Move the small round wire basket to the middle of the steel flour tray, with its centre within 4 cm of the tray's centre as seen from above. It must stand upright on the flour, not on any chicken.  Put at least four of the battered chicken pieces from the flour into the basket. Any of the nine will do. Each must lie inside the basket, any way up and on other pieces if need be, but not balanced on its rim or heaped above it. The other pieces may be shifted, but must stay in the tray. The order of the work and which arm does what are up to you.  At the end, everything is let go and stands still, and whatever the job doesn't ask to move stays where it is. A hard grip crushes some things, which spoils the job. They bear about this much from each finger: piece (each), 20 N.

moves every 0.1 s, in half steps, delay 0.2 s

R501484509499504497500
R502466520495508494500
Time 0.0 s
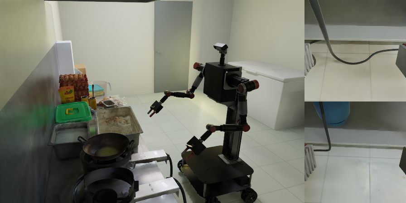C520 R489741814432570478468498595071e605699857 L560748630429566476468500595070e682701665 E500534

R504442533494516492500
R504420545491520489500
R504406552489522488500
R508402553490526486500
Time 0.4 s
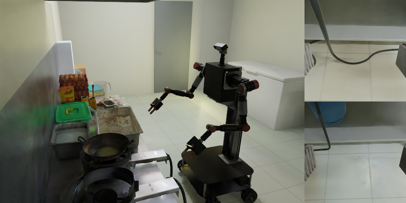C520 R490734818434572481474501596071e604698856 L560748630429566476468500595070e682701665 E500534

R510400556490526486500
R508396555490524486500
R508396555490526486500
R508396555490526486500
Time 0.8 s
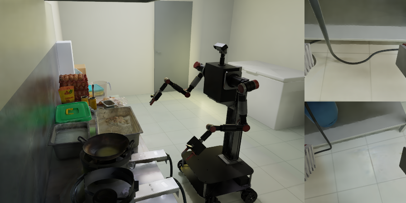C520 R492711829440579487494512599071e592694854 L560748630429566476468500595070e682701665 E500534

R508398555490526486500
R508396555490526486500
R507404551489524488500
R508410549491522489500
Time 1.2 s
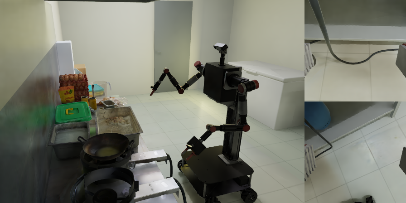C520 R494693839447584491513518597071e576685853 L560748630429566476468500595070e682701665 E500534

R505434537494516492500
R502454526495512496500
R502478513496506499500
R500492506
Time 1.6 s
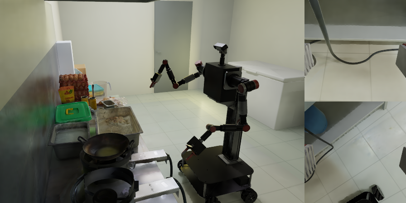C520 R496674849454588494530522593071e561670855 L560748630429566476468500595070e682701665 E500534

R501498504
R501498504
R501498504
hold
hold
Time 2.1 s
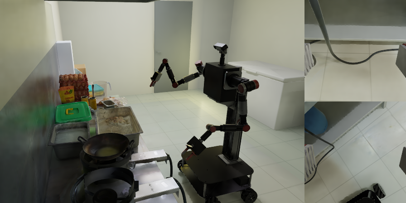C520 R496672850454588494532523592071e560669855 L560748630429566476468500595070e682701665 E500534

B504502506
B509504511
B513506516
B516508518
B517508520
B517508521
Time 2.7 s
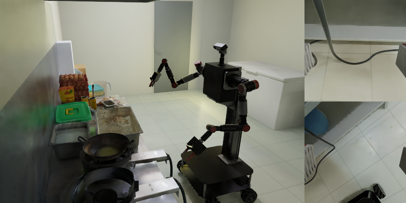C520 R493672847453588493531523592071e557669853 L560748628429566475467500594070e682701664 E500534

B517508521
B516509521
B516509521
B516509520
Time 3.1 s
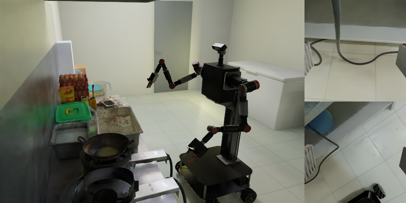C520 R486672837454588491527523593071e550669845 L562748620430566472463500593070e683701662 E500534

B517508520
B517508520
B517508520
B517508521
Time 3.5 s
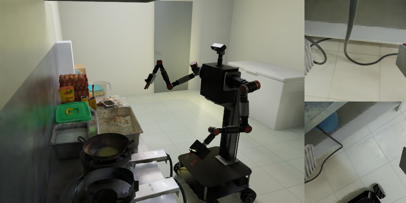C520 R480672826454588489523523594071e544669837 L565748613432566470459500591070e684701659 E500534

B517509521
B517509521
B516509521
B516508520
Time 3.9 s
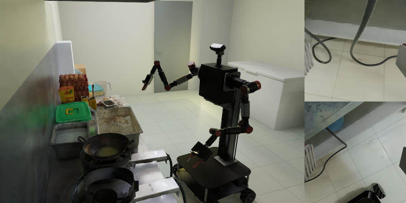C520 R475672817455588488520523595071e538669830 L567748607433566467456500590070e684701657 E500534

B516508520
B517508520
B517508520
B517508521
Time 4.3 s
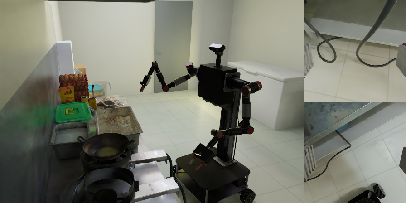C520 R470671806455588486516523596071e532669821 L571748600434566464452500588070e685701655 E500534

B517508521
B517509521
B517509521
B517509520
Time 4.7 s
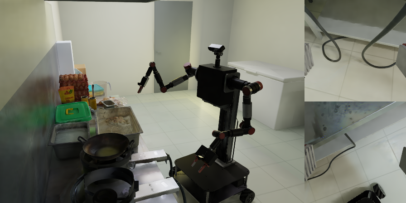C520 R465671795456588484512523596071e527669813 L574748593436566462449500586070e686701653 E500534

B517508521
B517508520
B517508520
B517508521
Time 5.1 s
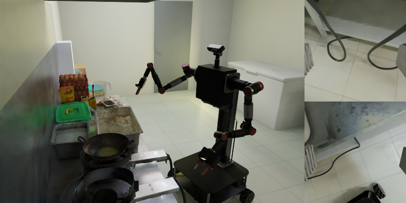C520 R460671781457588482507523597071e521669803 L578748585437566459445500583070e688701650 E500534

B517508521
B517508521
B517508521
B517508520
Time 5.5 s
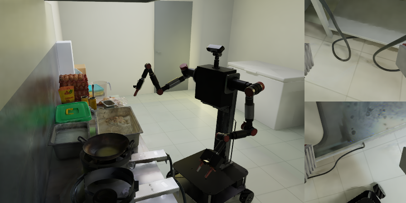C520 R456671770457588480504523597071e516669793 L582748578439566456441500581070e689701648 E500534

B517508520
B517508520
B517509520
B516509521
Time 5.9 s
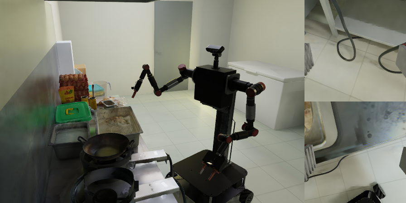C520 R452671758458588479500523597071e512669784 L586748572441566454438500579070e690701645 E500534

B516509521
B517508521
B517508521
B517508520
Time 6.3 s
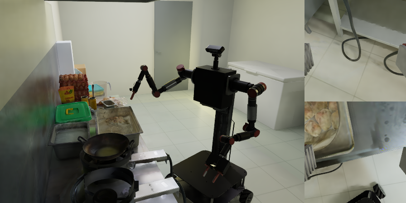C520 R450671746459588477496523597071e508669774 L591748565443566451435500576070e692701643 E500534

B517508520
B517508520
B517508521
B517508521
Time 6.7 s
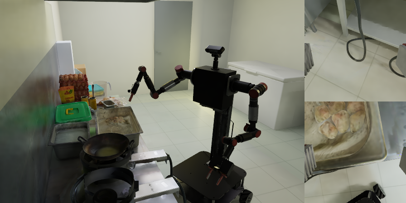C520 R448671735460588475492523597071e504669766 L595748560445566449432500574070e693701641 E500534

B517508521
B517508521
B517508520
B517508520
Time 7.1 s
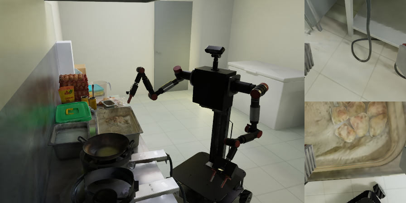C520 R445671722461588474488523596071e501669755 L601748553447566447429500571070e695701639 E500534

B517508520
B517508521
B517508521
B517508521
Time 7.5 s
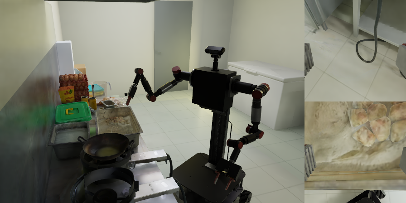C520 R444671710462588472484523596071e498669745 L606748547449566445426500568070e697701637 E500534

B517508520
B517507520
B517507520
B517508521
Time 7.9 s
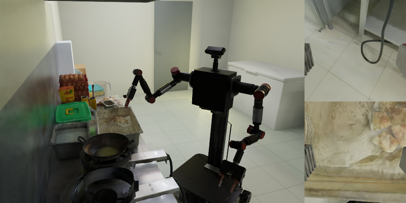C520 R443671697463588471480523595071e495669735 L612748542452566443424500565070e698701635 E500534

B517508521
B517508521
B517508521
B517508520
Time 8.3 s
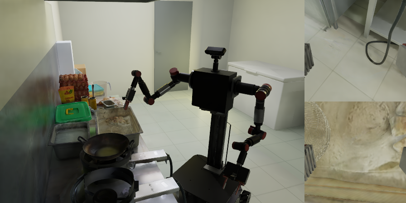C520 R442671685465588469476523594071e493669725 L617748537454566441421500561070e700701633 E500534

B517508520
B517508520
B517508520
B517507521
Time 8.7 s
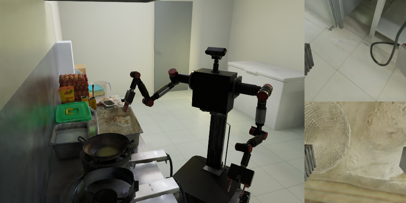C520 R442671673466588468472523593071e492669714 L623748532456566439419500558070e702701632 E500534

B517507521
B517507521
B517508521
B517508520
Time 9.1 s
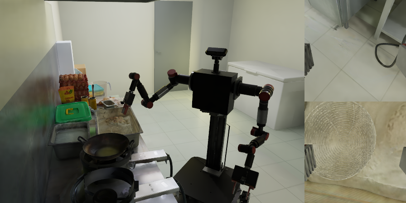C520 R443671662467588466469523592071e490669705 L629748527459566438417500555070e704701630 E500534

B513506515
B508503509
hold
hold
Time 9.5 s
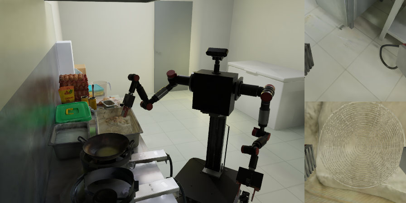C520 R444671650468588465465523591071e490669695 L635748523461566436414500552070e706701629 E500534

hold
hold
hold
E217537
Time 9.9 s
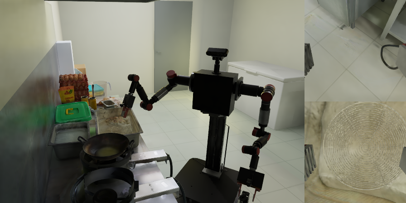C520 R444671648469588465464523590071e489669693 L636748522462566436414500551070e706701629 E497535

E217537
E265512
E335501
E406500
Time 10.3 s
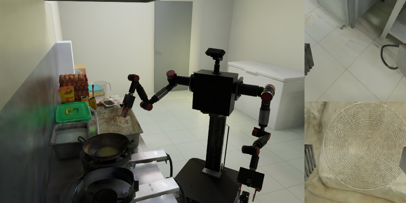C520 R444671648469588465464523590071e489669693 L636748522462566436414500551070e706701629 E476541

E476500
hold
hold
R496510510500498494493
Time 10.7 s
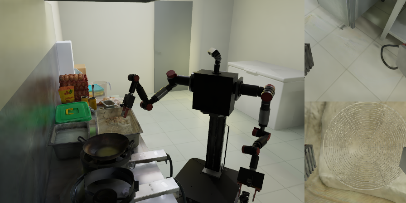C520 R444671648469588465464523590071e489669694 L636748522462566436414500551070e706701629 E444541

R489522518500498488493
R479540535501496478481
R472556551501494470483
R470560555501496468476
R470558555499496468482
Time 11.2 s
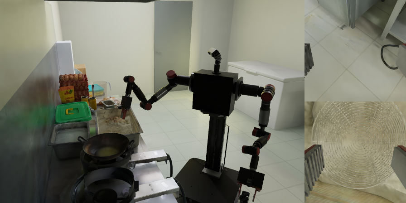C520 R441678653482592464465528589054e487669697 L637748522462566436414500551070e706701629 E444541

R476544541499496476485
R485528527501498484491
R493512514500498492495
R498502504
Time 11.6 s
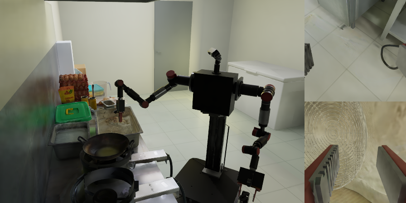C520 R436690663502593465469534589030e482668705 L636748522462566436414500551070e706701629 E444541

hold
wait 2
R498512492
R495524484500500502500
R495532486500502502492
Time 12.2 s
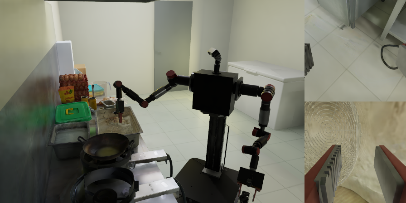C520 R435691664505593465469535588027e481668706 L636748522462566436414500551070e706701629 E444541

R499536484500502502492
R501532486500500500491
R500526488500500500494
R500514494500500500483
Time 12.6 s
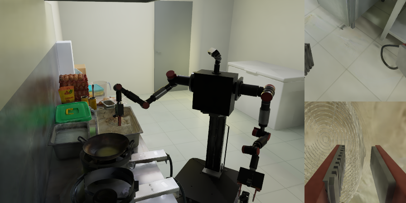C520 R434697660503593464469535588019e484670706 L636748522462566436414500551070e706701629 E444541

R502504498500500500484
R500500500500500500494
R500500500500500500495
R500500500500500500495
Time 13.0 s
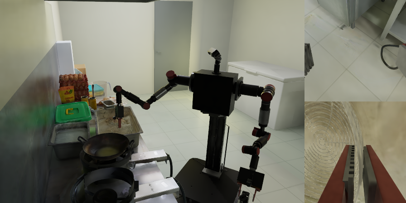C520 R434700659503593464469535588006e485672706 L636748522462566436414500551070e706701629 E444541

hold
R500490500
R500482502
R500480500
R500478500
R500488500
hold
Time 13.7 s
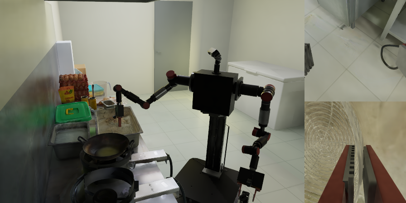C520 R435697659503593464469535588006e484670705 L636748522462566436414500551070e706701629 E444541

hold
hold
R489498518
R479500535
R464500565
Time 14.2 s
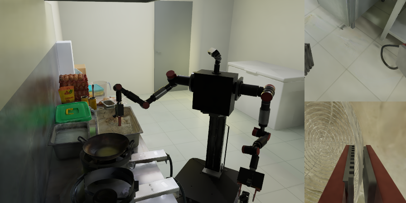C520 R434696660503593464469535588006e483669706 L636748522462566436414500551070e706701629 E444541

R451498588
R453504582
R459510568
R479518537
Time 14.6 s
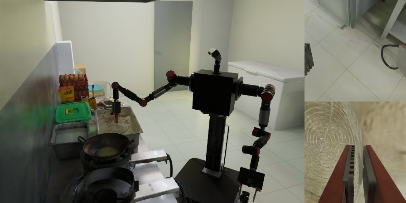C520 R426696674503593464469535588006e478668713 L637748522462566435414500551070e707701629 E444541

R496524510
R500516500500500500517
R500506500500500500517
R500500500500500500510
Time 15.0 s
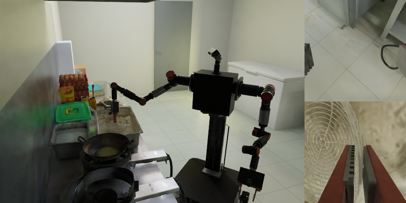C520 R422700681503593464469535589009e477668720 L637748522462566436414500551070e706701629 E444541

hold
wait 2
R500482508
R497462514
R494444544508502512514
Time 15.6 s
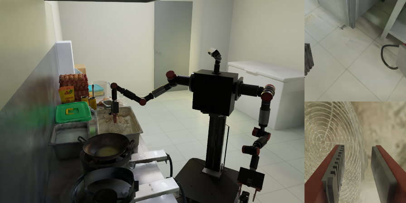C520 R422700681503593464469535589022e477668720 L637748522462566436414500551070e706701629 E444541

R495432572515504525514
R494444590524506539530
R494460602532508549524
R499474580525506537525
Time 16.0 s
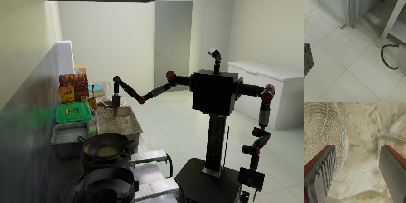C520 R421687692489595471467524591040e475666724 L637748522462566435414500551070e707701629 E444541

R500482554517504525513
R499492526508502512500
R500500506
hold
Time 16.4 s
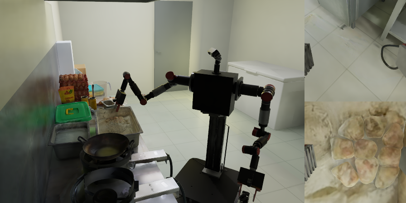C520 R420682707465593488467500595070e478671734 L637748522462566435414500551070e706701629 E444541

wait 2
R496502502504490498500
R492506502506480496500
R484514503510462492494
R478520503514448491494
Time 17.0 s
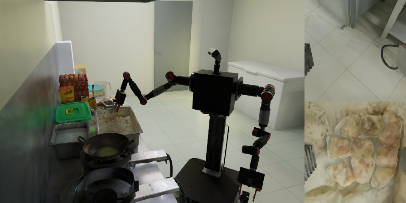C520 R420682708466593488465499594070e478671735 L637748522462566436414500551070e706701629 E444541

R474520507514442489492
R472522507516436489494
R472522507516434489492
R472522507517434487493
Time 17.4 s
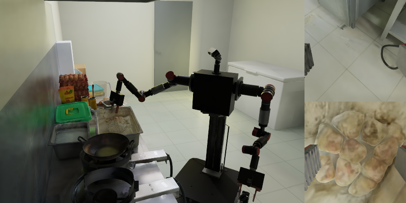C520 R415687709480597487428494569061e474665739 L637748522462566436414500551070e706701629 E444541

R470522507519436487491
R472520505518436489494
R478522505514444491493
R482528505512452490495
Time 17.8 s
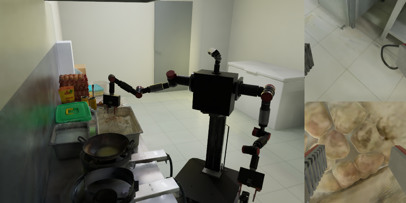C520 R409693710495600494402496521051e468655738 L637748522462566436414500551070e706701629 E444541

R488530502506474494500
R492534500
R496522500
R500504500
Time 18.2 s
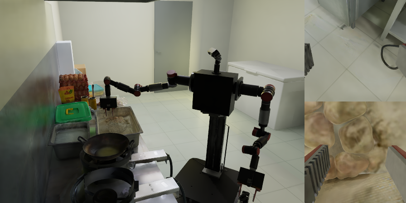C520 R405699711500600501400500494047e465651734 L637748522462566436414500551070e706701629 E444541

hold
hold
R500514498
R498528498
R498534498
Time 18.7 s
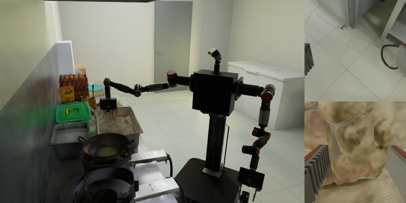C520 R405701712500600501400500493047e466652734 L637748522462566436414500551070e706701629 E444541

R500534500
R500530500
R500524500
R500512500500500500485
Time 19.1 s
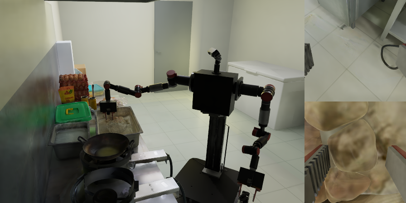C520 R405708711500600501400500493047e467654734 L637748522462566436414500551070e706701629 E444541

R500504500500500500485
R500502500500500500493
hold
hold
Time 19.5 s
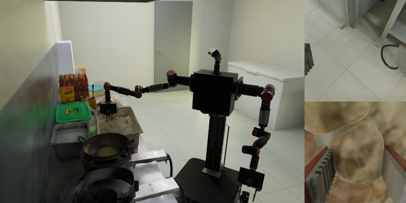C520 R405710711500600501400500493034e467655735 L637748522462566436414500551070e706701629 E444541

hold
R500500500500502500495
R500500500500502500495
hold
R500500500500500500508
hold
